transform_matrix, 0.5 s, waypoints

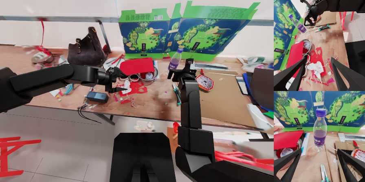R 606 -228 152, 94 -8 -34, -8 -100 0, 99. L 478 95 204, 22 -79 -58, -94 -1 -34, 68. Base. Camera 216 28 566, 50 2 -86, 0 -100 -2
right matrix: 0.338 -0.080 0.938 0.606 -0.029 -0.997 -0.075 -0.228 0.941 -0.001 -0.339 0.152; gripper: 0.099
left matrix: -0.262 -0.940 0.217 0.478 -0.619 -0.009 -0.785 0.095 0.741 -0.340 -0.580 0.204; gripper: 0.068
base: 0.000 0.000 0.000

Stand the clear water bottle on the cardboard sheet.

right matrix: 0.331 -0.076 0.940 0.685 -0.032 -0.997 -0.069 -0.231 0.943 -0.007 -0.333 0.127; gripper: 0.100
left matrix: -0.261 -0.941 0.218 0.478 -0.620 -0.010 -0.785 0.095 0.740 -0.340 -0.580 0.204
